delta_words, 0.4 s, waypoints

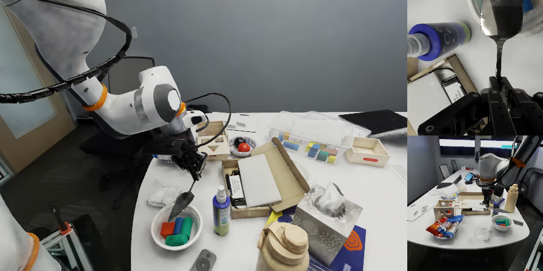R -44 452 471, 27 95 -14, -84 31 46, 9. Camera 602, -2 54 84, 100 5 0

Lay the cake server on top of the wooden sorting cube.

R left 3 up 29 away 6 tipaway 1 ccw 2 tipleft 2 close 9
